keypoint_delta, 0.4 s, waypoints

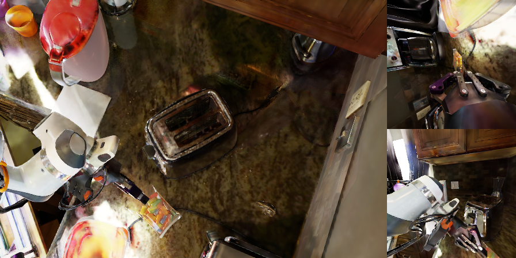R -138 1318 140, 66 57 -49, -46 82 34, 12. Camera 1390, 0 97 25, 100 0 0

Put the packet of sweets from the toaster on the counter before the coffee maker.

R507515502514474492491518509
